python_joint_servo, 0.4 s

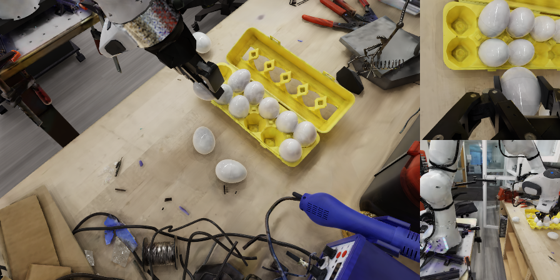R joints 11 21 -2 -126 58 162 46, 618 96 110, 34 31 -89, 94 -7 33, 46. Camera 843 -155 554, -30 34 -89, 74 67 1
arm.servo_j([0.191, 0.361, -0.032, -2.195, 1.019, 2.833, 0.798])
arm.gripper.move(0.046)

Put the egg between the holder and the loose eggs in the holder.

arm.servo_j([0.574, 0.483, -0.392, -2.042, 0.309, 2.777, 1.248])
arm.gripper.move(0.006)
